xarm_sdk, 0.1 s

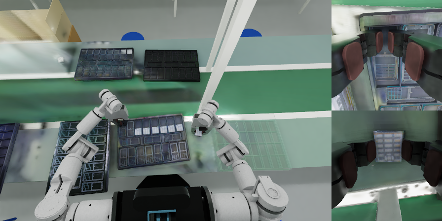R 492 -292 17, 1 0 -100, 21 98 0, 52. L 587 297 8, 0 -1 -100, -1 -100 1, 31. Camera 48 -6 1288, 45 -3 -89, -5 -100 1
right.set_servo_cartesian([491.7, -291.9, 17.1, 179.9, 0.4, 168.0])
right.set_gripper_position(442)
left.set_servo_cartesian([587.2, 296.5, 8.1, 179.5, -0.3, -0.3])
left.set_gripper_position(257)

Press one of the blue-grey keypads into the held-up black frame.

right.set_servo_cartesian([491.4, -292.1, 24.5, 179.9, 0.5, 168.1])
right.set_gripper_position(438)
left.set_servo_cartesian([587.4, 296.5, 11.7, 179.5, -0.3, -0.3])
left.set_gripper_position(521)
